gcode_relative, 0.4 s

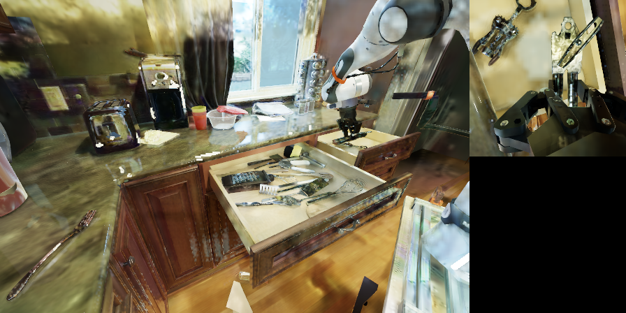R 381 -429 -32, -26 -13 -96, -81 57 15, 43. Camera 205 602 336, 62 -62 -48, -72 -70 -3

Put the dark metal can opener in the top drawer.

G91 G1 X-11.9 Y-45.0 Z-0.7 A-0.3 B0.1 C1.2 S2.7
